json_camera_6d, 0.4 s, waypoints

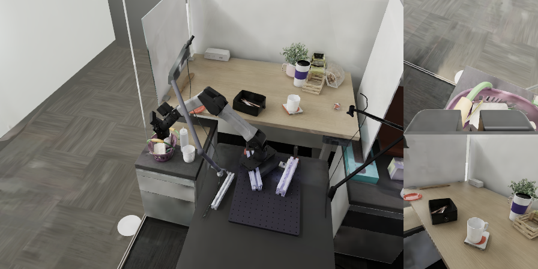R -243 35 1798, -66 62 42, -14 -65 75, 0. Camera 1354, -1 -76 -66
{"arm": {"position": [-0.243, 0.035, 1.798], "rotation": [-0.735, -0.441, -0.515, -0.135, -0.649, 0.749], "gripper": 0.000}}

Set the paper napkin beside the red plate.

{"arm": {"position": [-0.230, 0.001, 1.797], "rotation": [-0.739, -0.586, -0.333, 0.169, -0.640, 0.750], "gripper": 0.015}}
